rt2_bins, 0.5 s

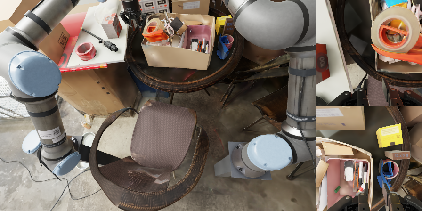R 764 -366 272, 0 0 -100, -6 -100 0, 31. L 595 63 297, 4 10 -99, -14 -99 -10, 32. Camera -122 -203 848, 43 18 -89, 8 -98 -16

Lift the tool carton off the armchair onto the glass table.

0 128 128 128 128 128 128 163 128 128 128 128 128 128 164
